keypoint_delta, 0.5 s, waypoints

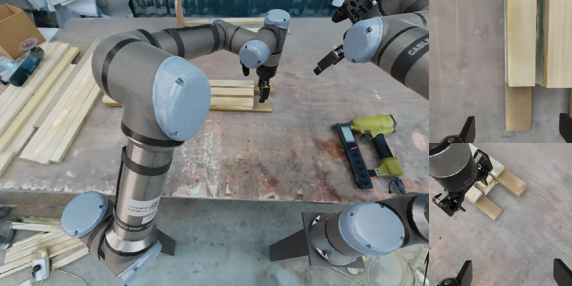R 346 460 567, -25 93 27, 81 5 58, 87. L 177 647 637, 0 100 0, 6 0 100, 88. Camera 757, -3 85 52, 100 3 0

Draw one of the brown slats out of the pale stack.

R477653583491477419382484497 L499500500502500499500500499
